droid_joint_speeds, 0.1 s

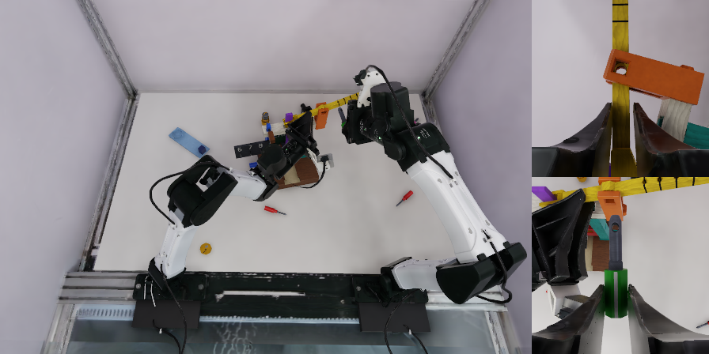R joints 23 75 86 -46 4 8, 332 -168 329, 78 26 -57, 28 -96 -6, 20. L joints -46 123 65 71 0 82, 429 -85 243, 68 -69 25, 7 -28 -96, 16. Camera -185 27 990, 49 1 -87, 1 -100 -1

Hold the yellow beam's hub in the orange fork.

[0.07, 0.22, 0.03, -0.05, 0.09, 0.02, 1.00, 0.00, 0.00, 0.00, 0.00, 0.00, 0.00, 1.00]
